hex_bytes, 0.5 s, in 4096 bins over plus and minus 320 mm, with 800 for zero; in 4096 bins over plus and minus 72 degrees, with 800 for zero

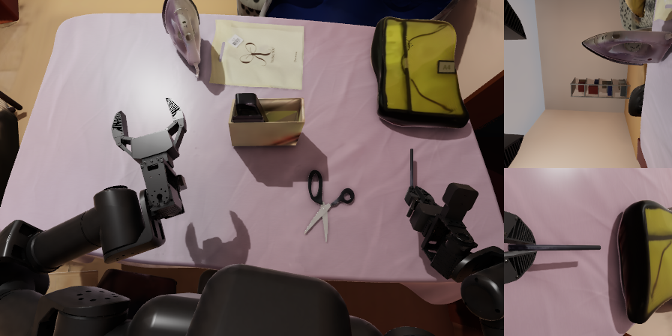R 444 801 175, 11 70 71, 99 0 -16, 7. L -231 578 327, -31 4 95, -95 1 -31, 94. Camera 852, 0 96 29, 100 0 0

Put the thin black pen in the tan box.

8288037DD7FE8057FEFFF800800800800800800000
